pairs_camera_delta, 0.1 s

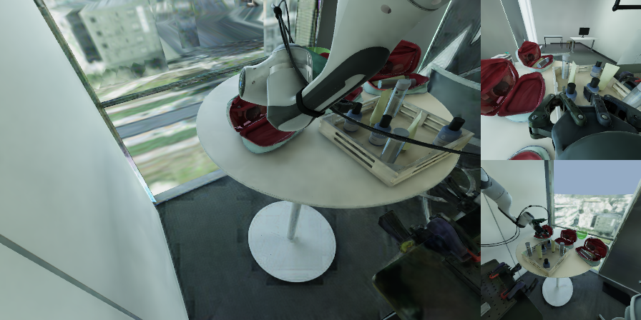R 319 -175 687, 92 1 39, 29 64 -71, 49. Camera 500, -8 -71 -70

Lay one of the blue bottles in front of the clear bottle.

position x=-11 y=+10 z=+4 rotation rx=+1.1 ry=+1.1 rz=+0.2 grip=-1
